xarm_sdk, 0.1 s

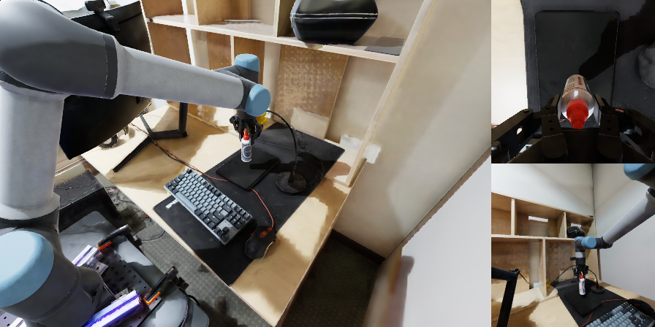R 683 -45 162, 0 1 -100, -4 -100 -1, 38. Camera 114 -456 646, 61 45 -66, 59 -81 0
arm.set_servo_cartesian([683.4, -44.6, 162.2, -179.7, 0.2, -2.2])
arm.set_gripper_position(382)

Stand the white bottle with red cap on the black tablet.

arm.set_servo_cartesian([685.1, -45.1, 139.7, -179.5, -0.1, -2.3])
arm.set_gripper_position(0)
